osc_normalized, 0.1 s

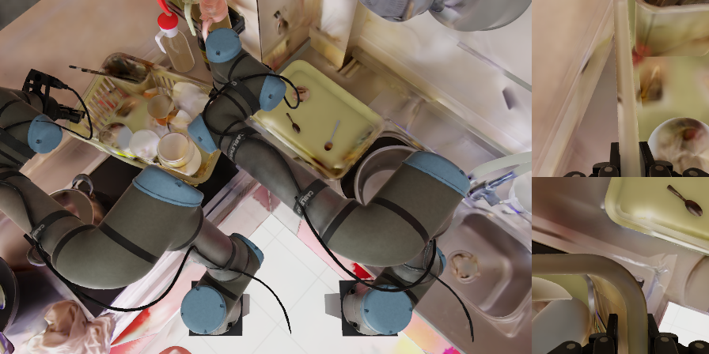R 528 153 258, 0 0 -100, -39 -92 0, 24. L 542 615 259, 39 -16 -91, -38 -92 -1, 19. Camera 32 32 1218, 30 4 -95, 0 -100 -4

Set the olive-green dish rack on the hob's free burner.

[0.001, 0.004, -0.025, 0.000, 0.000, 0.000, 1.00, 0.001, 0.005, -0.025, 0.000, 0.000, 0.000, 0.99]
